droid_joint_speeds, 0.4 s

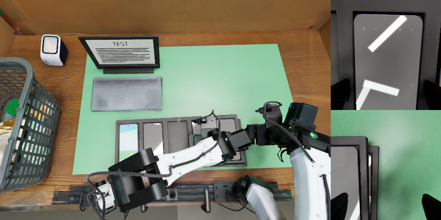R joints -24 61 44 -58 -8 -24, 208 -314 118, 33 0 -94, 2 -100 0, 89. L joints -70 119 88 -54 -19 -73, 192 -123 57, 34 1 -94, 3 -100 -1, 90. Camera 66 32 791, 33 -1 -94, -3 -100 0

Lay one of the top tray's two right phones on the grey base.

[0.00, 0.00, 0.00, 0.00, 0.00, 0.00, 0.07, 0.00, 0.01, -0.01, 0.02, -0.01, 0.00, 0.33]
